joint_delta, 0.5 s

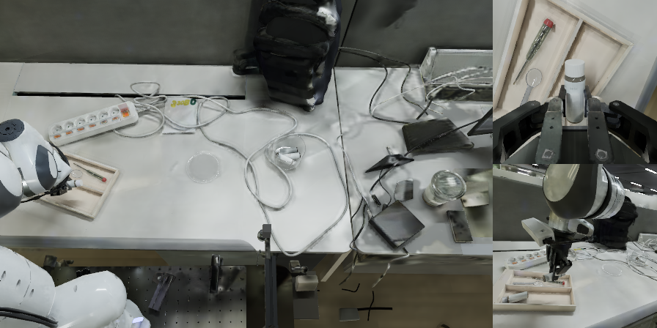R joints 23 9 3 -150 6 162 103, 399 197 104, 3 5 -100, -99 -14 -3, 22. Camera -40 -352 1150, 44 -1 -90, 0 -100 1

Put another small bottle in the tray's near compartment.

R542617511580495520545490
